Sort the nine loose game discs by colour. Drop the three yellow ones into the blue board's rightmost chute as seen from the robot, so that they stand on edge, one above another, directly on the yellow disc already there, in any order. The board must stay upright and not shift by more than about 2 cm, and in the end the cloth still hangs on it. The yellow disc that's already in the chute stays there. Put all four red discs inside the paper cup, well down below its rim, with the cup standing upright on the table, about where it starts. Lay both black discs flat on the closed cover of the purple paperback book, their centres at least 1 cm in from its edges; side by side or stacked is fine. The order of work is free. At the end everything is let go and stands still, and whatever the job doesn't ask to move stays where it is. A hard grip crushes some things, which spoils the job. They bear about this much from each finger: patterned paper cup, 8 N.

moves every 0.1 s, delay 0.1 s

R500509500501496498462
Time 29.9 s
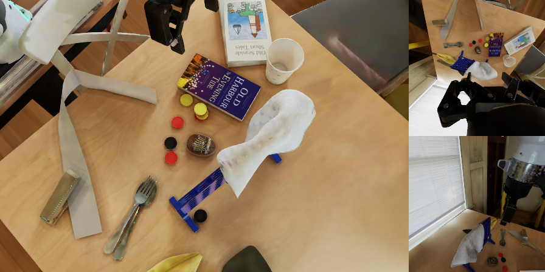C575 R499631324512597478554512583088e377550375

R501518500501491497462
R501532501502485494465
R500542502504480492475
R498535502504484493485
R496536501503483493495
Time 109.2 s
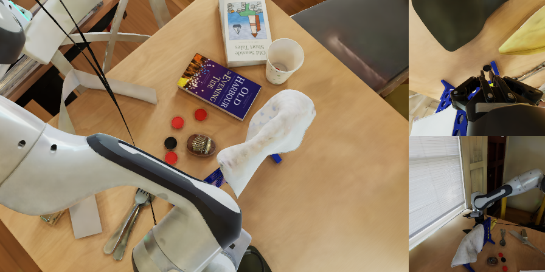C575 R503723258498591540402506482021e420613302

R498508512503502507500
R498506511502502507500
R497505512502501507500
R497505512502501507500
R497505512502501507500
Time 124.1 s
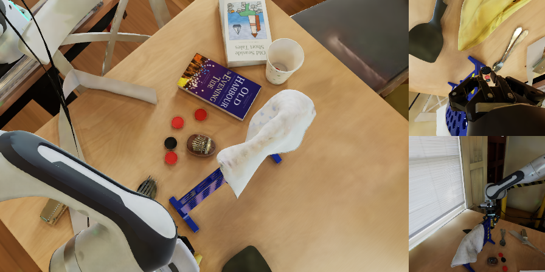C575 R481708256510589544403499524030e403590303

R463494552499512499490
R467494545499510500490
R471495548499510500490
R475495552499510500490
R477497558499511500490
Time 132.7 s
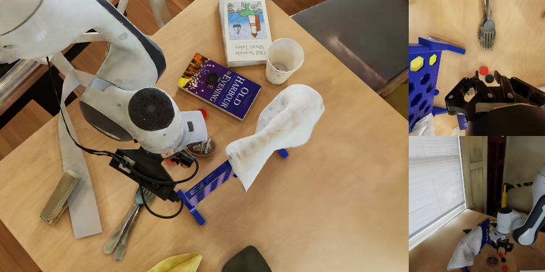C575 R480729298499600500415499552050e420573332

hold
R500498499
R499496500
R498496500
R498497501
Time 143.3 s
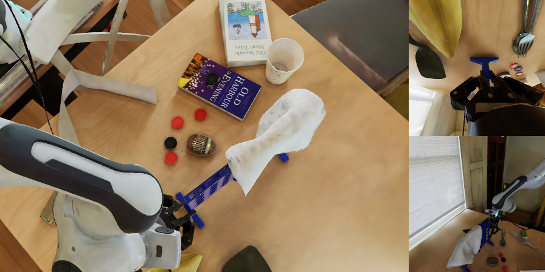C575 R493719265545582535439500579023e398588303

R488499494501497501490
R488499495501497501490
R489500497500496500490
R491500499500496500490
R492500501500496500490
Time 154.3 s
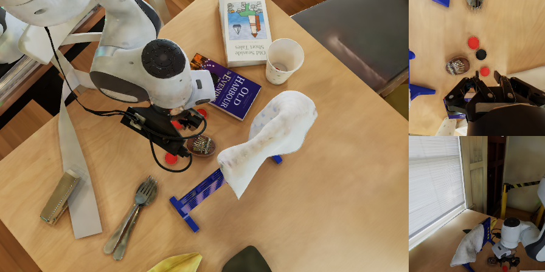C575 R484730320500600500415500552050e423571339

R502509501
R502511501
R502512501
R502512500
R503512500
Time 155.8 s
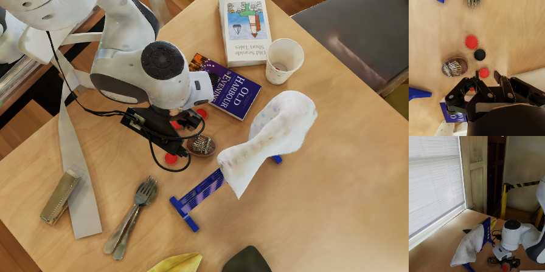C575 R484733321499600500415499552050e425573338

R503501498
R502500498
hold
hold
hold
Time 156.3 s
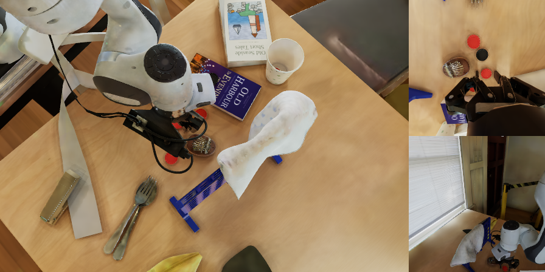C575 R485734320500600500415500552050e426574337

hold
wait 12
R499499501500499501460
R499499501500499501460
R499499501500499501460
R500499500500500500464
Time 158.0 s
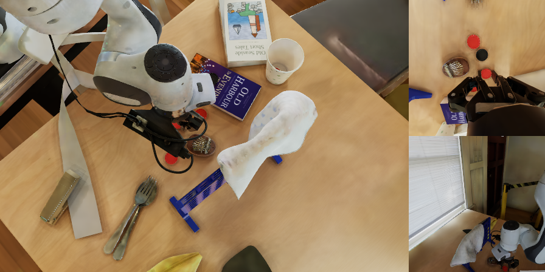C575 R485734320499600500414499552030e426574337

R500499500500500500470
R500499500500500500470
R500499500500500500470
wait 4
R506486503500502500490
R511473506500505500490
R525457514500509500490
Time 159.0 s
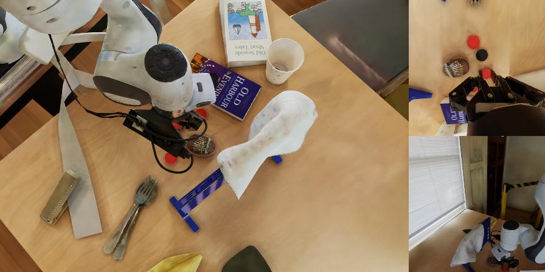C575 R485733320499600500415499552030e425573338

R537445521500513500490
R544450525501514499490
R546461527501513499490
R545473526502512499490
R535486520502510500490
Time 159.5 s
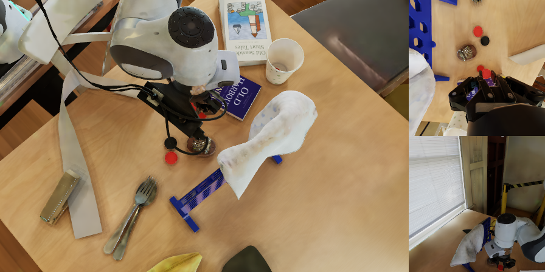C575 R497716326499600498422501562030e421566346

R536491519502510500490
R539492520502510500490
R545492523502511500490
R540496520503509500490
R542497521503509500490
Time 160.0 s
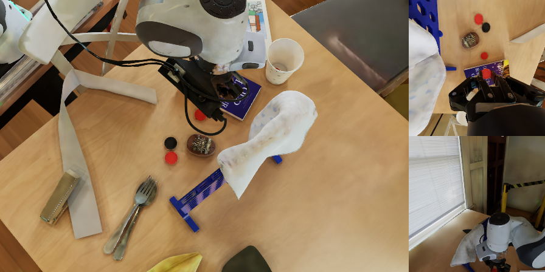C575 R510708334499600497429501571030e423567350

R544498521503510500490
R548497523503511500490
R542499521503509500490
R544499521503509500490
R545499522503509500490
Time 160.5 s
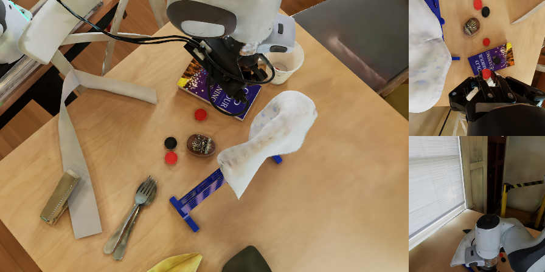C575 R521703340500600497435502576030e426569352

R549497523503510500490
R542500520503509500490
R544500521503509500490
R545500521503510500490
R549499522503511501490
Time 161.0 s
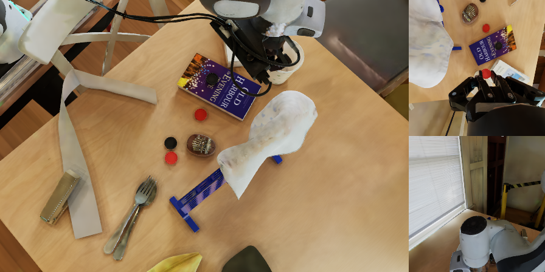C575 R534699346500600498443502582030e432573354

R542501519503509501490
R541515518503508500490
R540529518503508500490
R532546514503506500490
R524557510503505501490
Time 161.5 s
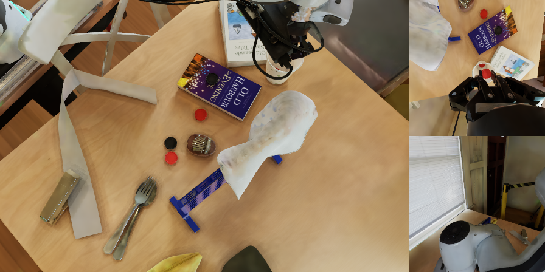C575 R545697352500600498450502587030e438579356

R517549506503503501490
R515542503502502499490
R515534502502502498490
R514524503501502497490
R513518503501502497490
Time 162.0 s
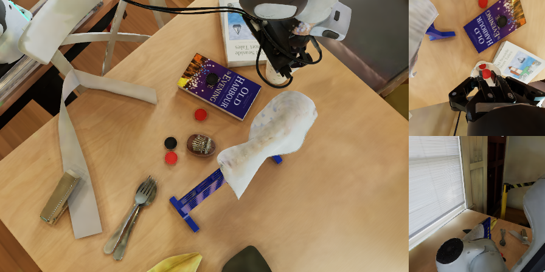C575 R547710353497600499452499588030e444587356

R512514503501501498514e508513498
R511512503501501498509
R511511503501501498509
R510512503
R509511503
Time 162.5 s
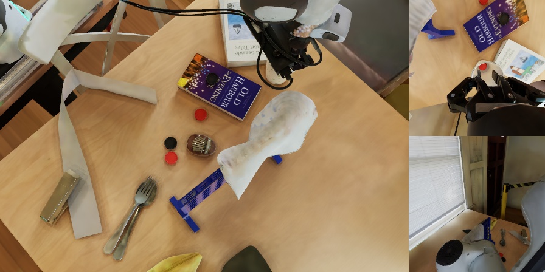C575 R548712353498600499453500588039e445589356

R507509503
R504505502
R502501501
R501498500
R499497499
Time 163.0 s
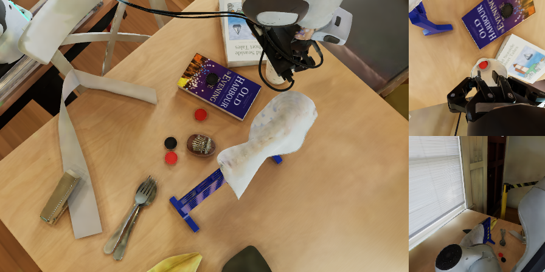C575 R551715354499600500453499588039e447592356

R498497499
R496485499
R495472499
R490452498
R483436496500498501500
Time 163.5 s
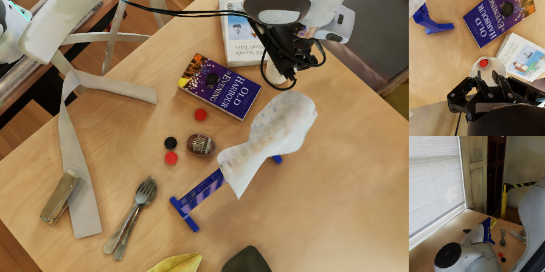C575 R552711354501600500453500588039e445589355

R467451490500495502500
R453473484500491503500
R442497480501488503500
R450506485501490503500
R453512486501490502500
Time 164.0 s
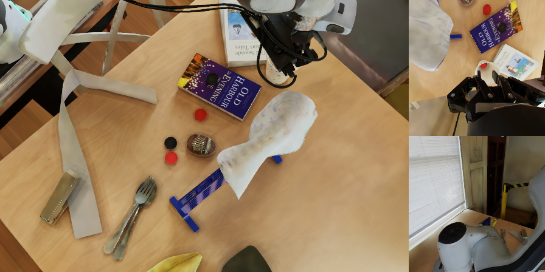C575 R544701348500600500448500585039e439580354

R454512486501488501500
R451514484500487500500
R458509487500489500500
R456509485500489500500
R455509485500488500500
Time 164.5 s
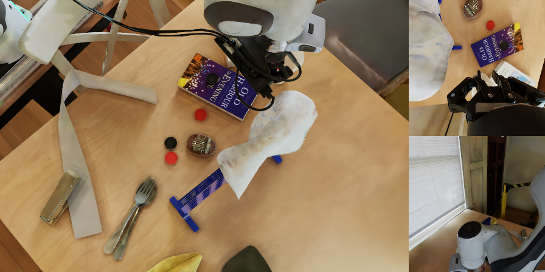C575 R533707343499600500440499580039e435577350

R451511482500487500500
R459507486500490500500
R458508485500490500511
R457509484500489499511
R452512482500487499508
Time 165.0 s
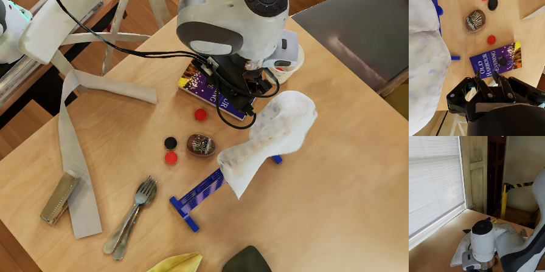C575 R522713337499600500431499573046e431574347

R459508485500490500500
R458509485500490500500
R459509485500489500500
R459510485500488500500
R462509486500489500500
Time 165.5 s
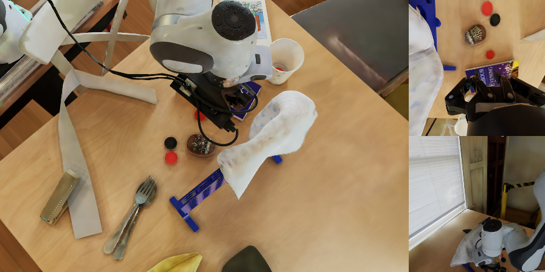C575 R510719330499600500424499565050e428573344

R469510489500491499500
R476510492500492499500
R481511495500492499500
R484511496500493500500
R486511496500494500500
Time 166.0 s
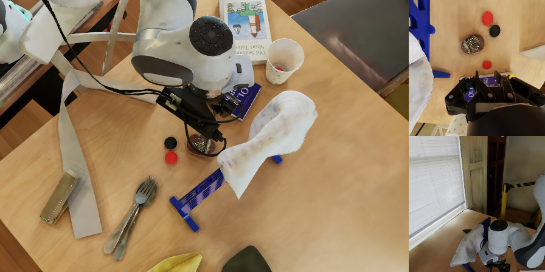C575 R503724327499600500418499558050e427573341

R488512495500495500500
R489512494500495500500
R489512493500495500500
R489511493500495500500
R490508493499496500500
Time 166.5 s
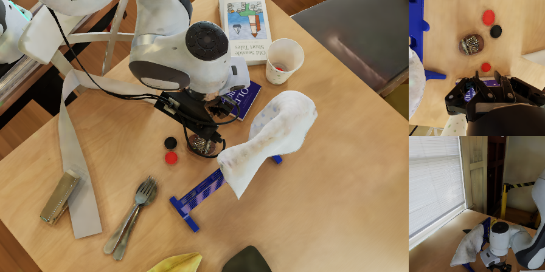C575 R501728327499600501416499554050e428575340

R491505494499497500500
R492503495
R492502495
R492502495
R492502495
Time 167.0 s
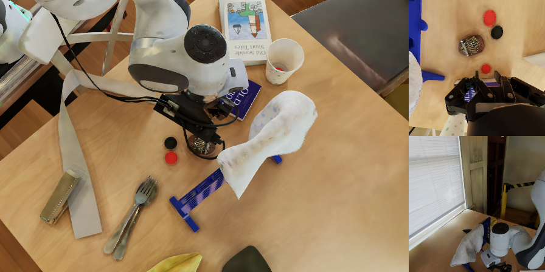C575 R501729327499600501415499553050e429575339

R493501496
R495500499
R497499501
R499498502
R500497501
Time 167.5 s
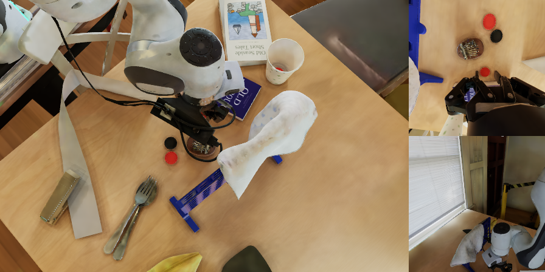C575 R499730326499600500414499551050e429575339

R500497500
R500497499
R500497499
R499497500
R499498500
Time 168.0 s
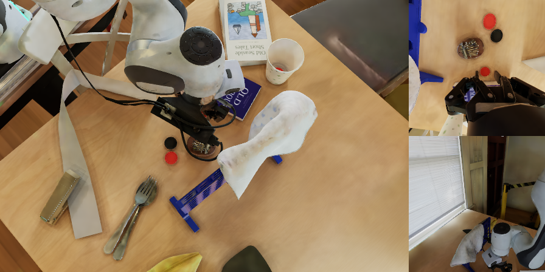C575 R499730326499600500414500551050e429575340

hold
hold
hold
hold
hold
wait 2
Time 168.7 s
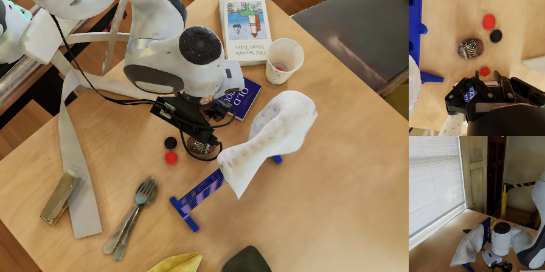C575 R499729326499600500414500552050e428575340

R500504500
R501506500
R501508500
R502510500
R502512500
R502513500
R503513501
R504512501
R505511500
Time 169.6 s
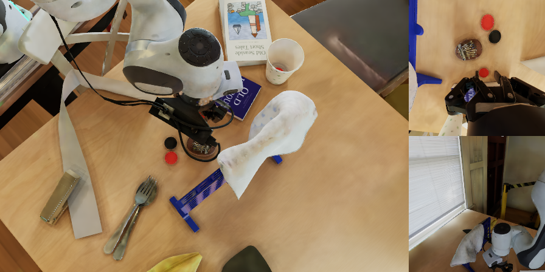C575 R498731326498600500414498552050e429575340

R505511500
R506511500
R506510500
R506510500
R507509500
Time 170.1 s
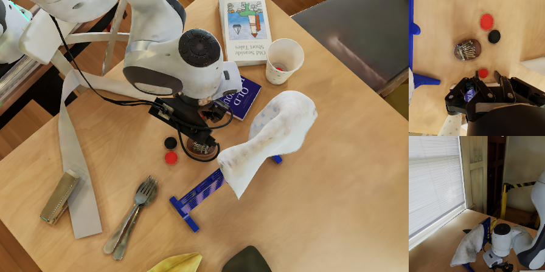C575 R497731326498600500414498552050e429576340

R507509499
R506508499
R506506499
R505504498
R503501498
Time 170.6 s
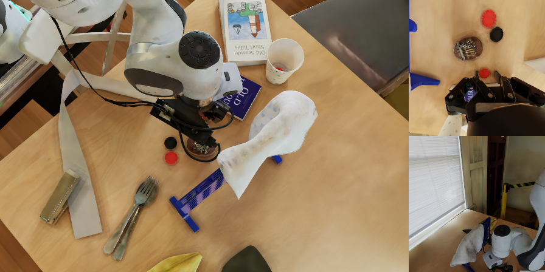C575 R499734326499600500414499552050e431577339

R501500498
R500499499
hold
hold
hold
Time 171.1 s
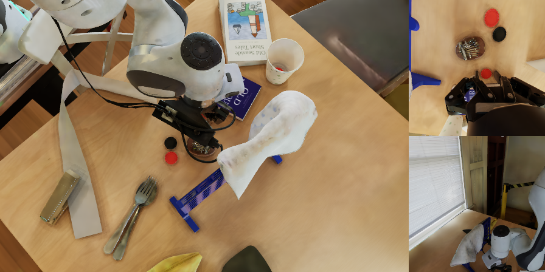C575 R499734326499600500414499551050e431578339

hold
hold
hold
hold
hold
hold
